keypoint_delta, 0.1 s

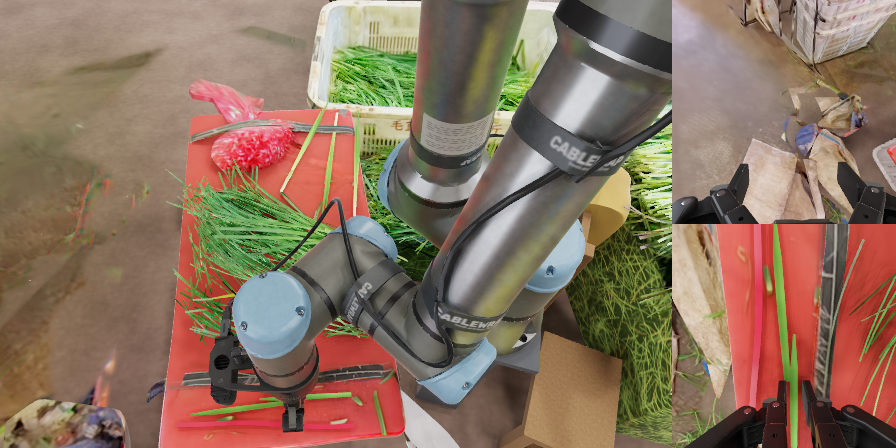R -56 739 186, 0 100 0, -6 0 100, 18. L -322 266 -338, -47 87 14, 29 1 96, 87. Camera 1120, 0 83 56, 100 -1 0

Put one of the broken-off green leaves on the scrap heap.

R500502500500500505500500496
